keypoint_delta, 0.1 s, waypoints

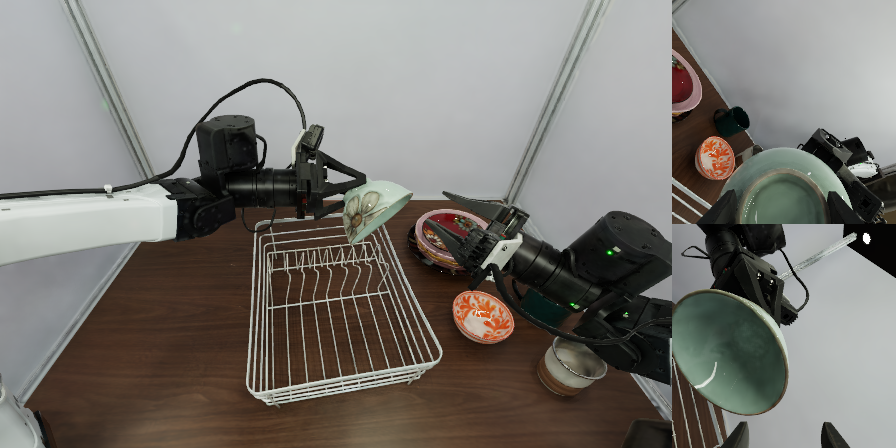R 149 257 341, -79 -20 58, 42 -86 27, 41. L 28 255 399, 99 7 13, 13 -86 -50, 53. Camera 582, 0 63 77, 100 0 0

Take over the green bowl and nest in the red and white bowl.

R501499500497506497500498501 L500503501495539522504469480
